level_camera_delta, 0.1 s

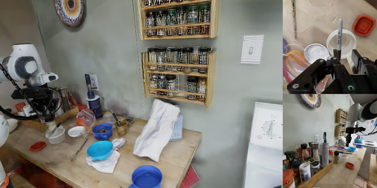R -485 381 789, 1 100 8, -100 0 3, 32. Camera 547, -3 36 93, 100 8 0

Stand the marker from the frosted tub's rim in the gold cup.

R499510497500500500499
